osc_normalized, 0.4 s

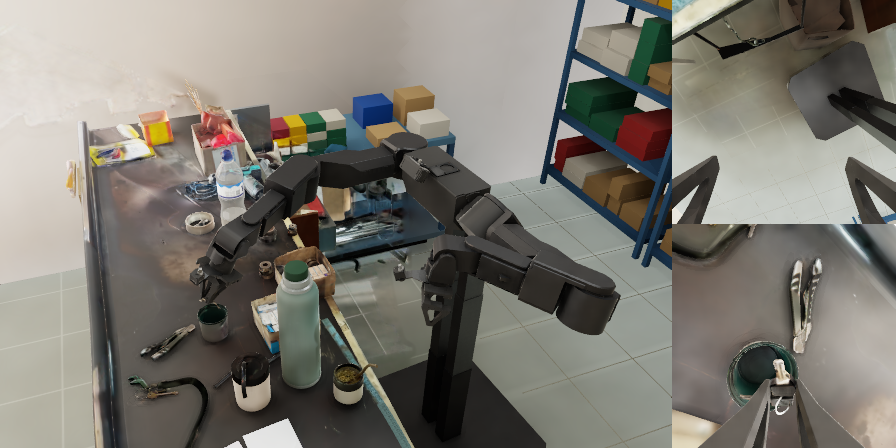R 804 24 126, 46 -3 -89, 48 -83 27, 19. L 333 295 126, 11 -7 -99, -52 -85 0, 99. Base. Camera 1039 1230 1156, -36 -74 -56, -90 44 0

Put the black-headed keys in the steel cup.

[-0.004, -0.003, -0.042, -0.003, 0.011, -0.002, 0.86, 0.000, 0.000, 0.000, 0.000, 0.000, 0.000, -0.98, 0.000, 0.000, 0.000]
